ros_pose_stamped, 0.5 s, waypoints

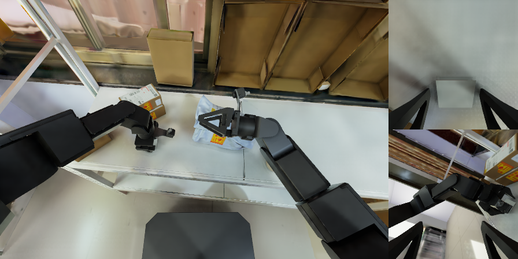R 478 -3 247, 18 98 0, 42 -7 -91, 77. L 522 197 12, 0 0 -100, -100 3 0, 67. Base. Camera 218 24 651, 50 0 -87, -1 -100 0
right_pose: {position: {x: 0.4780, y: -0.0029, z: 0.2469}, orientation: {x: -0.701, y: -0.092, z: -0.214, w: 0.674}}
right_gripper: {position: 0.0770}
left_pose: {position: {x: 0.5219, y: 0.1969, z: 0.0123}, orientation: {x: 0.696, y: -0.718, z: -0.001, w: 0.001}}
left_gripper: {position: 0.0675}
base: {forward: 0.0000, left: 0.0000, turn_left: 0.000}

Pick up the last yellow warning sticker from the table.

right_pose: {position: {x: 0.4779, y: -0.0027, z: 0.2471}, orientation: {x: -0.701, y: -0.092, z: -0.214, w: 0.674}}
right_gripper: {position: 0.0765}
left_pose: {position: {x: 0.5226, y: 0.1969, z: 0.0123}, orientation: {x: 0.696, y: -0.718, z: -0.001, w: 0.001}}
left_gripper: {position: 0.0563}
base: {forward: 0.0000, left: 0.0000, turn_left: -0.001}
